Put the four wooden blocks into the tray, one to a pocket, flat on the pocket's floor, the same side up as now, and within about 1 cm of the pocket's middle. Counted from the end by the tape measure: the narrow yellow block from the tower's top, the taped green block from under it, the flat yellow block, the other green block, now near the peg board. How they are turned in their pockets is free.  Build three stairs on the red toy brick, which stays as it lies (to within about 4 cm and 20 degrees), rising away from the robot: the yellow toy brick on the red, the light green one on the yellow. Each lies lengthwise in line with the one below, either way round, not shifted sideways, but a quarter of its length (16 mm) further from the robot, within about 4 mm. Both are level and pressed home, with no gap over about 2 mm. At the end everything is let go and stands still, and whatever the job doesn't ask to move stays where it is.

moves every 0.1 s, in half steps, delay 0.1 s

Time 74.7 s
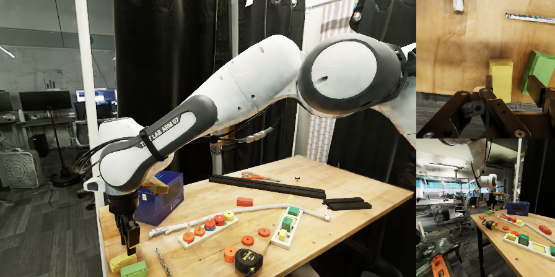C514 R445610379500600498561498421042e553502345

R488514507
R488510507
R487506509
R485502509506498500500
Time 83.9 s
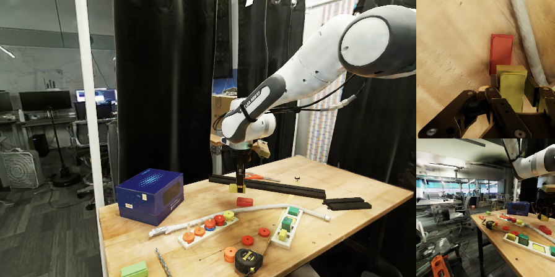C514 R532605451502600501483502402032e584487357

R520518497496508504490
R514516495496506506490
R512516493498506506490
R510516495498506506490
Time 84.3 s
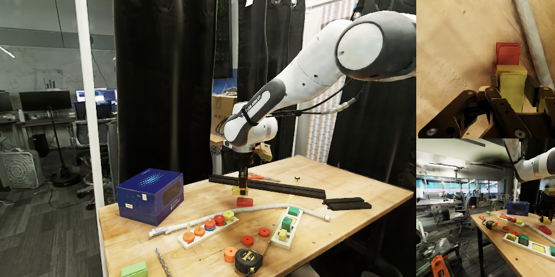C514 R534608452502600501481501402032e584488358

R510514493498504506490
R509514490496504504490
R509514488496504504490
R507508488498504504490
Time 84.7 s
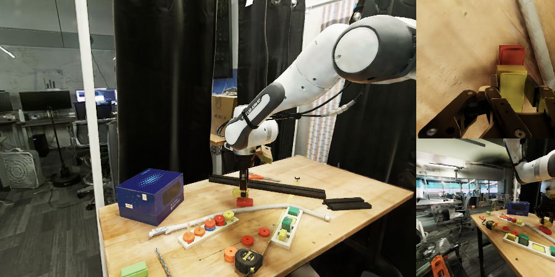C514 R535611453502600501480501402032e583489359

R505504490498504506490
R505500488498504506490
R505498488498504506490
R507496488498504504490
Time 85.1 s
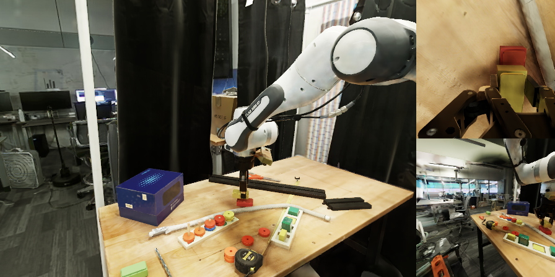C514 R535612453502600501480501402032e583490360

R507496486498502504490
R507496486
R505496488
R503492488
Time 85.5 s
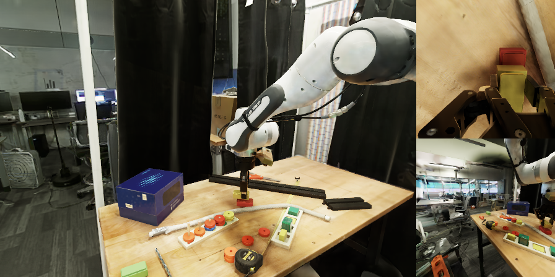C514 R535613453501600500478501402032e584489360

R501490490
R498490492
R500494496
hold
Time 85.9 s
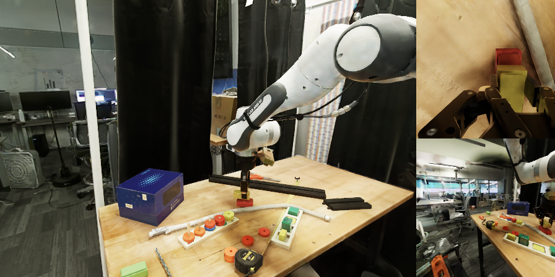C514 R535611452500600500478500402032e584488359

hold
R502504502
R500504502
hold
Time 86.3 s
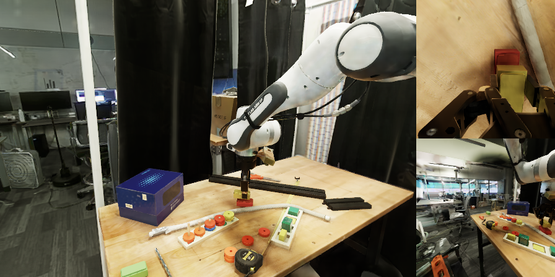C514 R536611451500600500478500402032e585488359

R498502504
R498502504
R498502504
R498502504
R498502504
R498502504
R498502504
R498502504
R498508502500494500490
R496514500500486500490
R496518500500488500490
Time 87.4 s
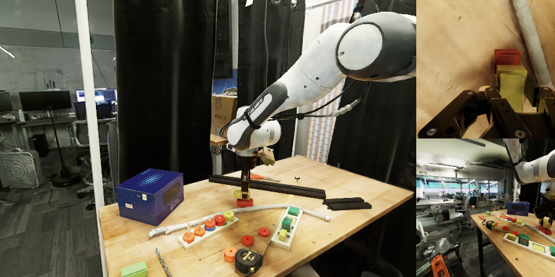C514 R536612451500600500480500402032e585488359

R498518500500492500490
R500514500
R502508500
R500504502
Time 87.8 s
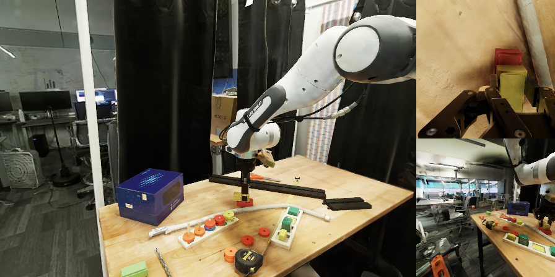C514 R535614451500600500484500401032e584489360

hold
hold
R498502502
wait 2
R498502502
R498502502
R498502502
R498502502
R498504502
R498504502
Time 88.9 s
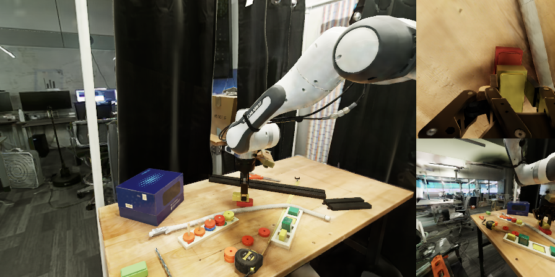C514 R534614451500600500485500401032e584489360

R498510500
R498516500
R498522500
R498528500
R498532500
R498538500
R498540500
R498540500
R498540500
R498540500
R498540500
R498540500
R498540500
R498540500
R498540500
R498530500
R500520500
R500508500
R500498500
R502494500498502500490
R502490500498504500490
R506490498498506500490
R506490498498508498490
R506490496498510498490
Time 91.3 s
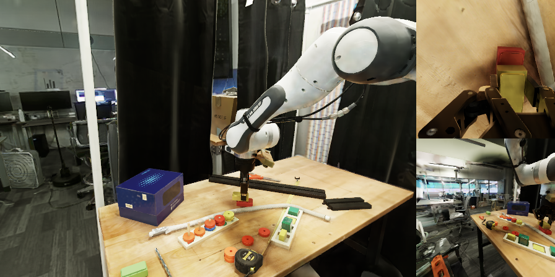C514 R534614452499600500485500401032e584489360

R506490496498510498490
R504492496498508498490
R504492496498508498490
R504492496498508498490
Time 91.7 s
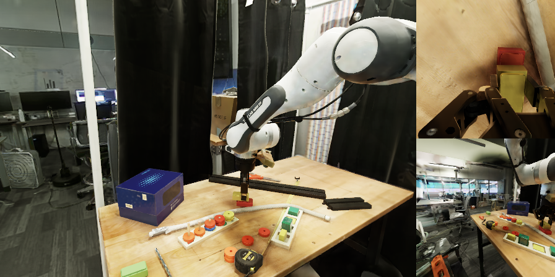C514 R535614452499600500483500401032e584489360

R504492494498506498490
R506492494
R504492494
R504494494
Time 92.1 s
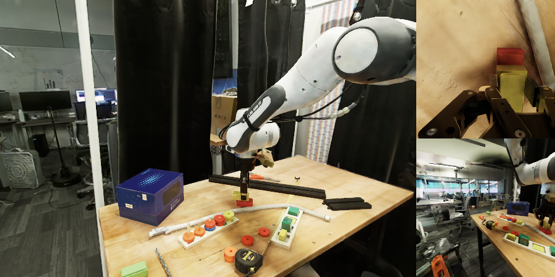C514 R535614452500600500480500402032e584489360

R502494496
R500496496
R500496496
R500496496
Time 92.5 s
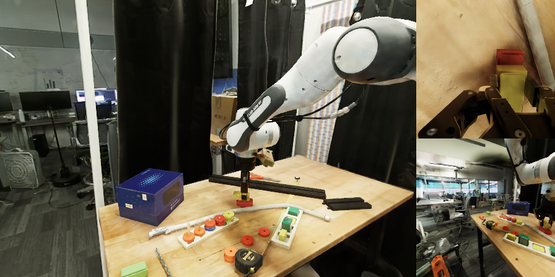C514 R535613452500600499480500402032e584489360

R500496496
R502498496
hold
R502502496
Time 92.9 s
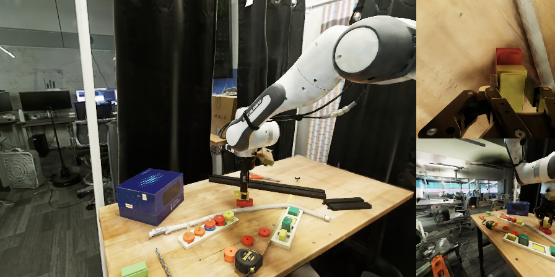C514 R535612452500600500480500402032e584489360

R502502496
R502502496
hold
hold
hold
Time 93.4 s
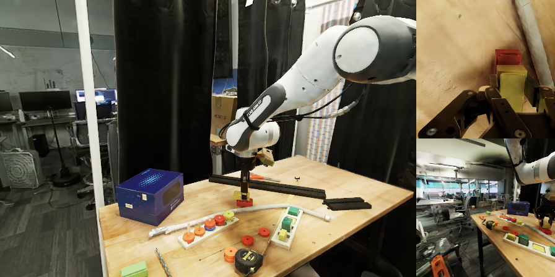C514 R535613452501600499480499402032e584489360

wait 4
R498504504
R498508504
R498510504
R498514504
R498514506
R496512506
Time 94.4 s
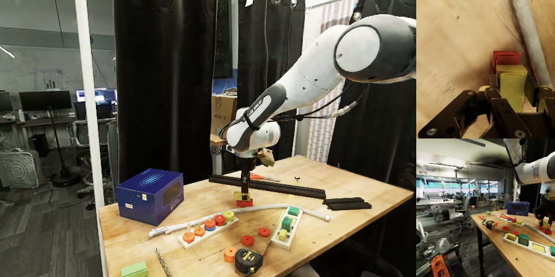C514 R536613451501600499480499402032e584489359

R496512508
R493510510
R493510510
R491510510
R491510510
R491510510
R491508510
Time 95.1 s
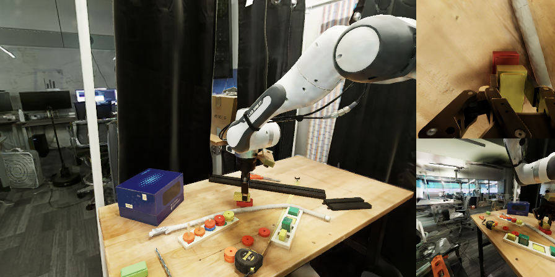C514 R536613451501600499480499402032e584489359

R491508510
R491506510
R492504508
R494506508
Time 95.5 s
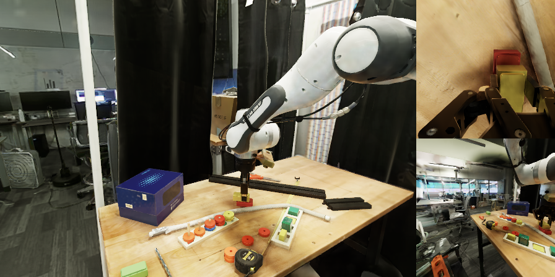C514 R535614451500600500480500402032e584489360

R494506506
R496512504
R496516502
R498520500
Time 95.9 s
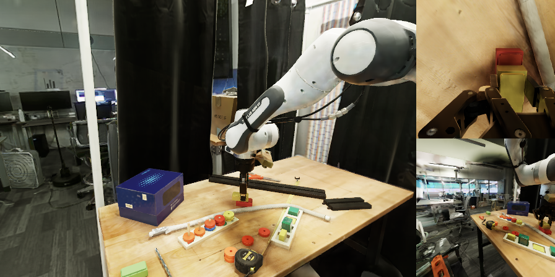C514 R534614452500600500480500402032e583490360

R498526498
R498530498
R498532498
R498534498
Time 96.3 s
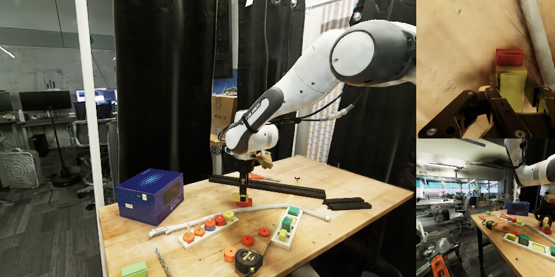C514 R534615452500600500480500402032e583490361

R498534498
R498534498
R498534498
R498534498
R498534498
R498534498
R498534498
R498534498
R500518500
R500502500
R500502500500500500518
R500502500500500500518
R500502500500500500518
R500502500500500500511
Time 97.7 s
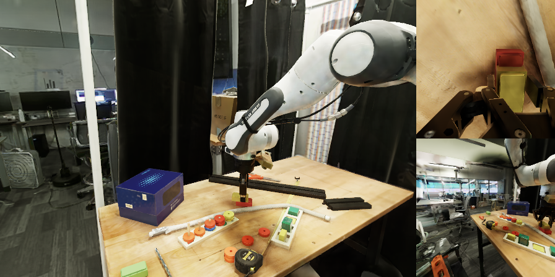C514 R534616452500600500480500402047e583491361

hold
R500494500
R500494500
R500494498
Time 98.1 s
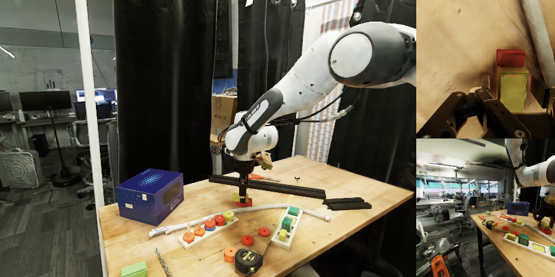C514 R534616453500600500480500402050e583491361

R502496498
R502496496
R502496496
R502496496
R502482496
R502466496
R497432490500498500500
R491402481
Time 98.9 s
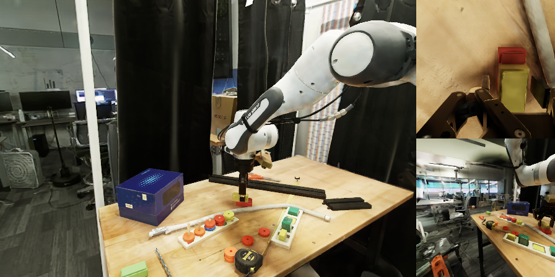C514 R534614453500600501480501402050e583490360

R474404458496492498500
R460416439496488498500
R454440429494488498500
R451468419494486498500
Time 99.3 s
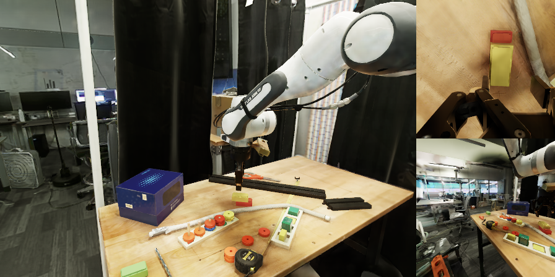C514 R528601450499600502484502401050e585485355

R453486415494486496500
R453496413496486496500
R468498430496488496500
R468498430496488496500
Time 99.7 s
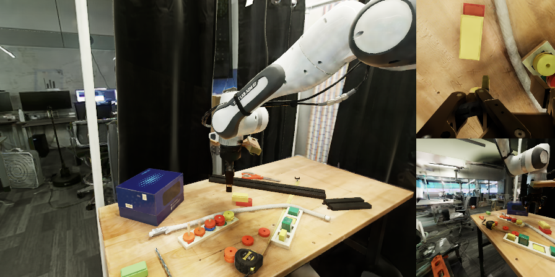C514 R518598440499600501491501400050e583483351

R464496430498488498500
R456496423498486498500
R468496436498488498500
R464494436498488498500
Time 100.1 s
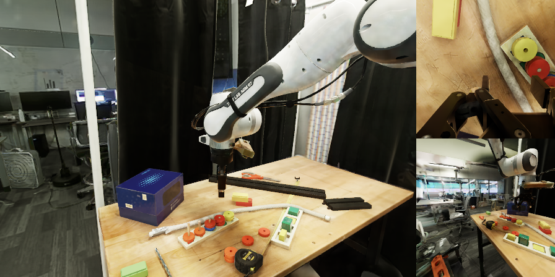C514 R510598431499600500497500400050e582482348

R462496436500488498500
R456496429500486498500
R468496440500490498500
R464496438500488498500
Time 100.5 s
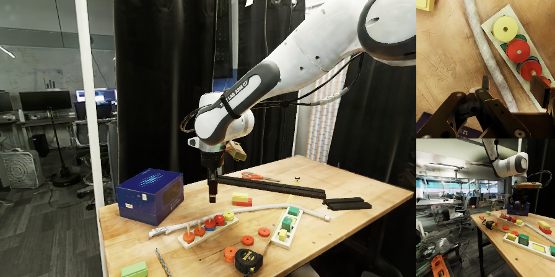C514 R502598422499600500504500400050e580482346

R462496438500488498500
R454496431500486498500
R465496442498488498500
R463496442498488498500
